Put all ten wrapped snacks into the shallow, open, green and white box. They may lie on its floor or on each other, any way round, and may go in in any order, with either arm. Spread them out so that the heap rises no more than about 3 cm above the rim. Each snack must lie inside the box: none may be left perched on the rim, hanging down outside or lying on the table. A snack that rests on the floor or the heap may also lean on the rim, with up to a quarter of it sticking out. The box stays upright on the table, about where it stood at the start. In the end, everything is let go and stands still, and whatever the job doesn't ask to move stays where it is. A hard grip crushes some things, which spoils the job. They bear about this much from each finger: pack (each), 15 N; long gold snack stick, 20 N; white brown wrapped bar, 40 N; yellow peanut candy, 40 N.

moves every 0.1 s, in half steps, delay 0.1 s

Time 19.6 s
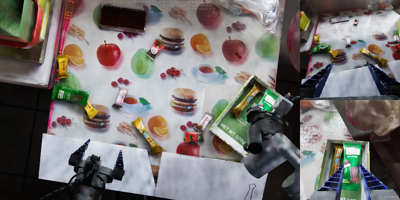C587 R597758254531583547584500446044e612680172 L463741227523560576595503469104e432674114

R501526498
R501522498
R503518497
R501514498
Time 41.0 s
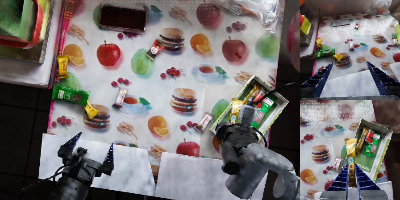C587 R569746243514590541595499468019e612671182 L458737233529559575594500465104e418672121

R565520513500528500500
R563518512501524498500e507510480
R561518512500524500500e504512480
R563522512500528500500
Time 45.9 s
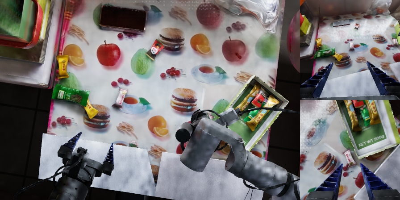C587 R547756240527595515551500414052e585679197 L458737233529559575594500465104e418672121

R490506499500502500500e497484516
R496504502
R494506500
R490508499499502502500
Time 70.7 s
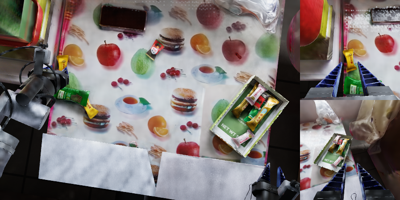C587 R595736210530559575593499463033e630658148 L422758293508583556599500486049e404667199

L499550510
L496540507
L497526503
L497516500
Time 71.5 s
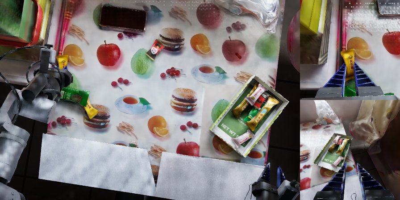C587 R595736210530559575593499463033e630658148 L422768295507583555599500487023e410673202

L500500500500500500488
L500502500500500500488
L498482499
L500464500
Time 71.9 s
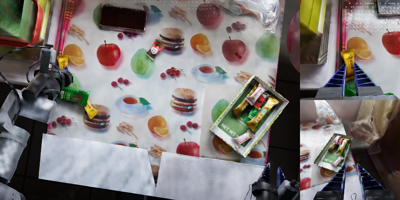C587 R595736210530559575593499463033e630658148 L422767294507583555599500487023e408671202

L499432502
L502410501
L502440504
L504482501
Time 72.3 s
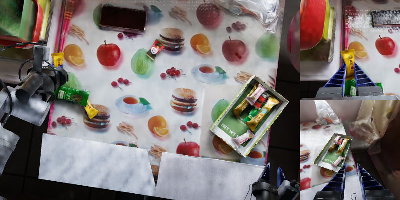C587 R595736210530559575593499463033e630658148 L422753295507583556599500487023e403665200

L501502496
hold
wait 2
L527480489500504500490
L555458481502508501490
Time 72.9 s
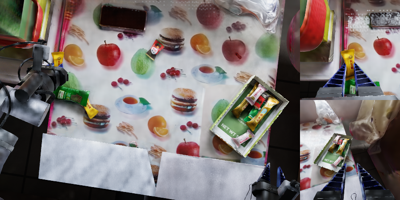C587 R595736210530559575593499463033e630658148 L423752294507583555599500487023e402664200

L582440477503512500490
L590436471504514498490
L594434469504516498490
L594434466501514498490
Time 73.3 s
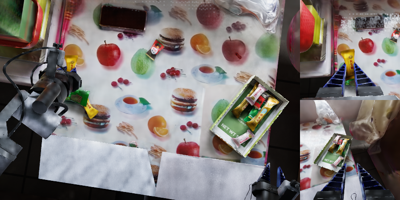C587 R595736210530559575593499463033e630658148 L440740288512582556598500478023e399660198

L594432469503514500490
L594428472504514498490
L582442475504514498490
L569454480504512498490e511512509
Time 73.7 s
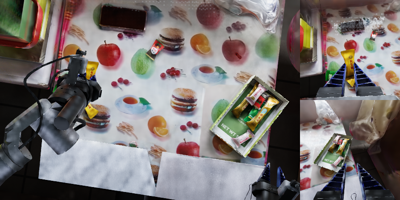C587 R595736210530559575593499463033e630658148 L458728281518581555595500470023e399658200

L550470484503510500490e510516506
L555486484504512498490
L564498480503512500490
L574502474501514498490
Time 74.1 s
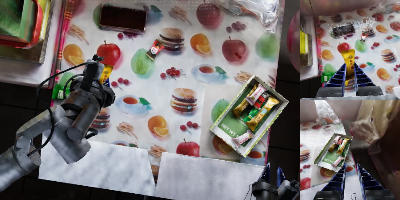C587 R595736210530559575593499463033e630658148 L469725277522581555593500463022e402661202

L548498486501510498490
L547506485501510498490
L558514481501512498490
L570516473501514498490
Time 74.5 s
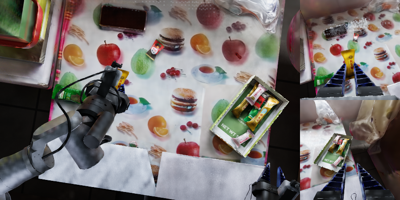C587 R595736210530559575593499463033e630658148 L481726273527580554589500455022e406665204

L544508485501510498490
L548510483501510498490
L558516481504512498490
L569522474501514498490
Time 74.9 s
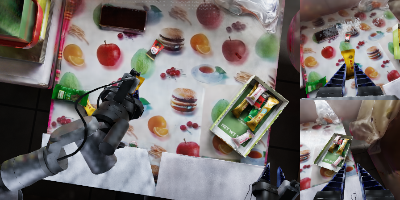C587 R595736210530559575593499463033e630658148 L491729269532579553586500448022e411671206

L545512483501510498490
L546512486501510498490e527530499
L557516482501512498490e537536500
L566522474501512498490
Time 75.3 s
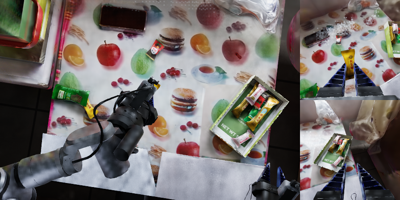C587 R595736210530559575593499463033e630658148 L503732265537578551581499441022e417676206

L541514485503508500490
L543514484501510498490
L557516482501512498490
L569520474501514498490
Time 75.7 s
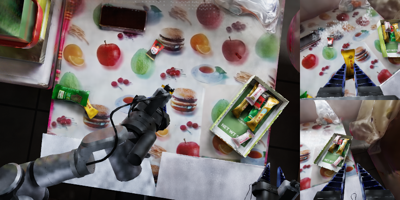C587 R595736210530559575593499463033e630658148 L513735261541577549576500435022e423681207

L544512485501508498490
L543514486501508498490
L557516482501512498490
L569520474501514498490
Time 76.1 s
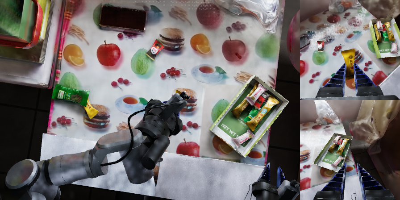C587 R595736210530559575593499463033e630658148 L524739257546576546571499430022e430685208

L544512488503510500490
L544514485501510498490
L557518482501512498490e541520495
L569520474501514498490e550522493
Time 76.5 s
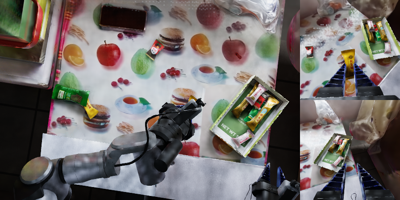C587 R595736210530559575593499463033e630658148 L535742253550575543565500424022e437687208

L541514485501508498490
L541514485501508498490
L557518482501512498490
L569520474501514498490
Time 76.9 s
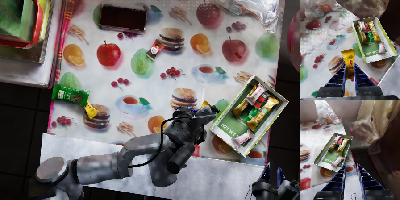C587 R595736210530559575593499463033e630658148 L545745249554574539559500419022e444690207

L543514486501508498490
L543514486501510498490
L554518483501512498490
L566520474501514498490
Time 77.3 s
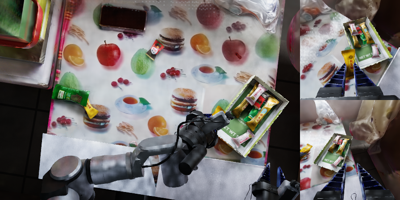C587 R595736210530559575593499463033e630658148 L556748245558573536553500415022e452691207

L541516485500508500490
L536522488500508500490
L539528488501510498490
L537528487501508498490
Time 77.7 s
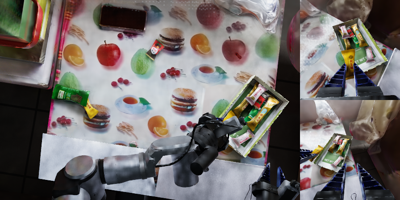C587 R595736210530559575593499463033e630658148 L565753242561572532546499411022e459691207

L528524492503506500490
L515514494e514490512
L507516498e507490514
L503518503
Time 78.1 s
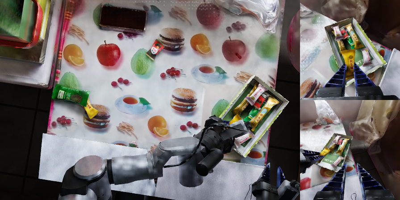C587 R595736210530559575593499463033e630658148 L569757241563572531544500410022e463691207

L502520501
L503516500
L503514500
L504512498
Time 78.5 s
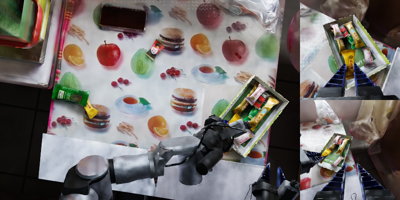C587 R595736210530559575593499463033e630658148 L569760241562572531544500410022e464691208

L504510498e505492509
L501512498e505490512
L500508503
L499506502500500500517
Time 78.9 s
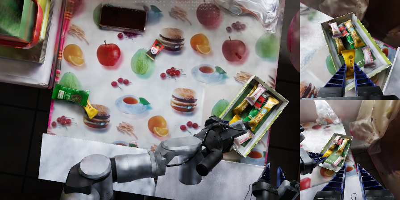C587 R595736210530559575593499463033e630658148 L569762240562572531544500410022e465690208

L502502501500500500517
L502502501500500500512
hold
hold
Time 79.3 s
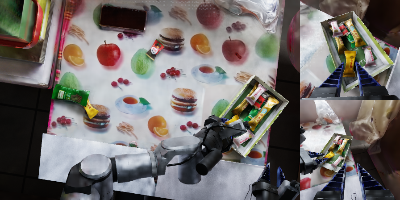C587 R595736210530559575593499463033e630658148 L569763241562572531544500410037e465690209

hold
L499476502
L497452503
L481434526500496500515
L464428543500490500515
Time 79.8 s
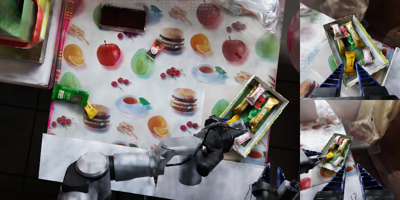C587 R595736210530559575593499463033e630658148 L568755242561573531545500411043e462688212

L444428563501486498509
L440428565501488498500
L442444563500486500500
L453456552501488498500
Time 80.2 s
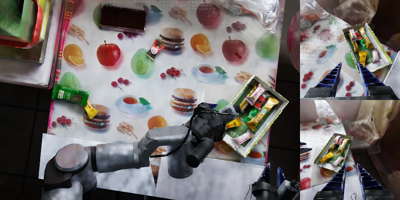C587 R595736210530559575593499463033e630658148 L556742255558573537554500416052e453683217

L464474540500490500500
L461488543500488500500
L454498548500486500500
L446504554500484500500
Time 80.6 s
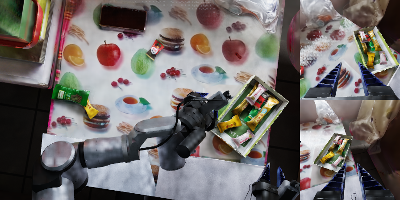C587 R595736210530559575593499463033e630658148 L547739263555573541560500420052e448680219

L462504539500488500500
L462508539499488502500
L456512546499486502500
L445516556500484500500e482506490
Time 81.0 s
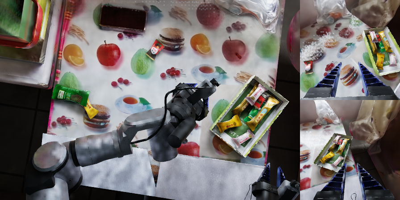C587 R595736210530559575593499463033e630658148 L539741272550573546567500426052e444680219

L462512536500488500500e488508490
L461514537499488502500
L454516548500486500500
L444518557502484501500
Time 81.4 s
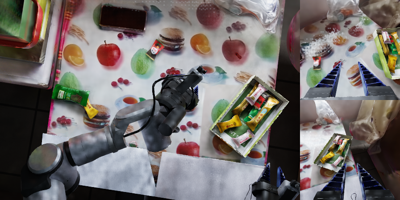C587 R595736210530559575593499463033e630658148 L531744281546573550574500432052e442680218

L459514536499488502500
L462512536499488502500
L456514546500486500500
L445516556500484500500
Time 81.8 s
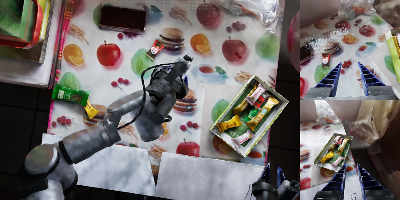C587 R595736210530559575593499463033e630658148 L523747289541574553579500439052e441680218

L459512539500488500500
L461512537500488500500
L458516543500486500500
L454518545499486502500
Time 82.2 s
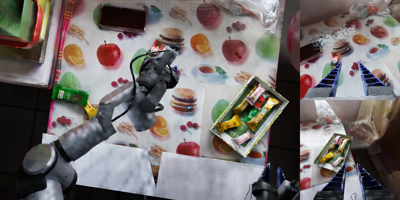C587 R595736210530559575593499463033e630658148 L514750297536574557585500447052e441679218

L465514539499490502500
L482506521e508506496
L487508515500494500500e508510494
L486516514500494500500
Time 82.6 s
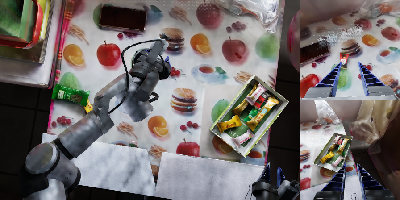C587 R595736210530559575593499463033e630658148 L509752302533575558587500451052e442679218

L479518516500494500500
L486512514
L490508512
L492506509500496500500
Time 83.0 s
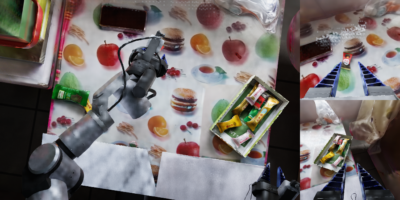C587 R595736210530559575593499463033e630658148 L506755305531575559588500453052e444680218

L492508506
L495506506
L494506508
L494504508500498500500
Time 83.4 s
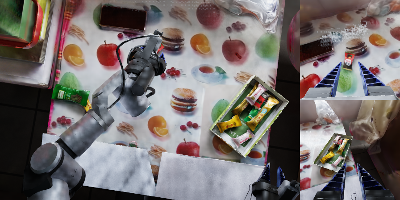C587 R595736210530559575593499463033e630658148 L505757306530575559589500455052e445680218

L495504506
hold
hold
hold
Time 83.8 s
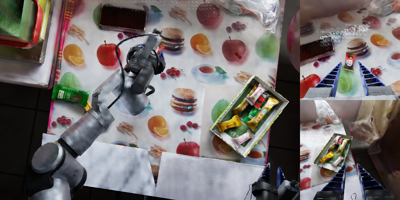C587 R595736210530559575593499463033e630658148 L504757307530575559590500455052e446680219

hold
L502522507
L505546512
L501552508
L496544507
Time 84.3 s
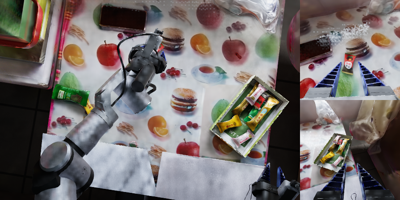C587 R595736210530559575593499463033e630658148 L506764309530575559589499455052e451681219

L495528503502498501495
L494518500502498501495
L496510499500500500492
L498506499499500502492
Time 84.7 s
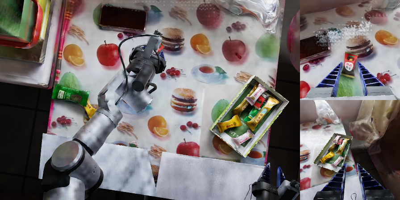C587 R595736210530559575593499463033e630658148 L505768309530574560590500456046e456681219

L499500502500500500492
L500500500500500500492
L498500499500500500492
L496502499500500500492
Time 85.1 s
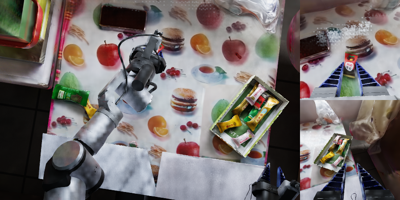C587 R595736210530559575593499463033e630658148 L506768309530574560590500456034e456681219

L497502500500500500492
L498502499500500500492
L498502499499500502492
L498502499499500502492
